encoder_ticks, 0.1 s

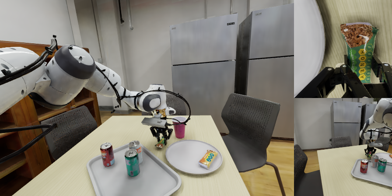R joints 14 71 -40 -69 45 125 -20, 726 -162 15, 0 -1 -100, 24 97 -1, 39. Camera -16 -340 474, 92 30 -23, 29 -95 -10
2202,2850,1598,1263,2559,3466,1824,39

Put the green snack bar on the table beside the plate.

2203,2853,1596,1268,2562,3461,1829,39
